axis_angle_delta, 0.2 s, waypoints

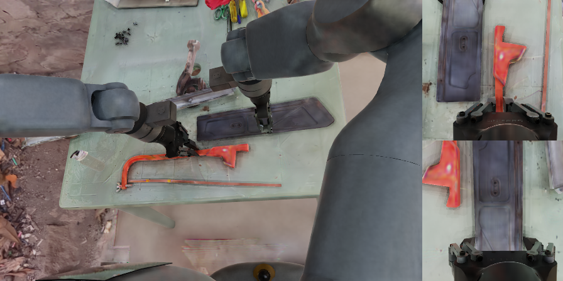R 503 -110 10, 0 -1 -100, 100 1 0, 82. L 427 84 19, 0 -25 -97, -100 -1 0, 14. Camera 93 -213 859, 38 27 -88, 0 -96 -29

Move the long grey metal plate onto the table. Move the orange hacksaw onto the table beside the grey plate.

right position: 0.0 0.1 0.0; rotation: 0.47 0.51 0.72 0.1; gripper: 4.1
left position: 0.1 0.3 -0.1; rotation: 0.90 -0.34 0.28 0.4; gripper: 0.0
